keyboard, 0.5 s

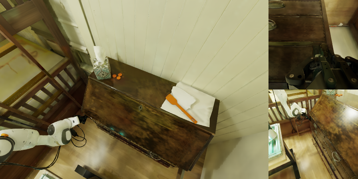R -476 1095 332, 27 82 50, -89 1 47, 18. Camera 1021, 0 86 51, 100 0 0

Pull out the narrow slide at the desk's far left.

> a44 r1 s85 k7 j3 x18
